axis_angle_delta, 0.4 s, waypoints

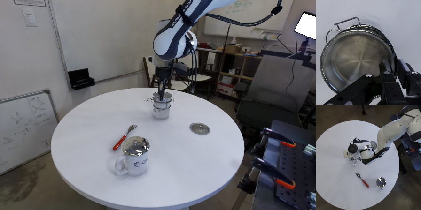R 654 -50 127, 0 0 -100, -50 87 0, 14. Camera 243 527 463, 53 -71 -47, -79 -62 5

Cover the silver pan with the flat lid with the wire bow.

position: -0.6 0.0 1.7; rotation: 0.02 0.91 0.41 0.5; gripper: 2.5
